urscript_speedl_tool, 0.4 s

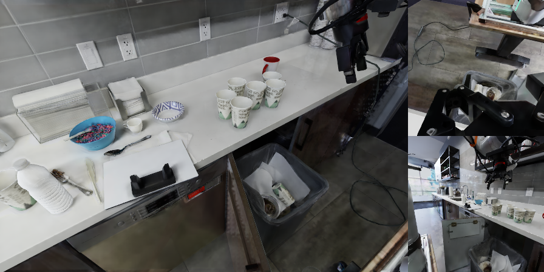R 416 264 525, 37 88 -30, -70 5 -71, 88. Camera 538, -4 66 75, 100 6 0

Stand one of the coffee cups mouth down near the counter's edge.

speedl(in_tool([-0.136, -0.038, 0.019, 1.15, 0.33, -0.63]), a=5)
rq_move(0)
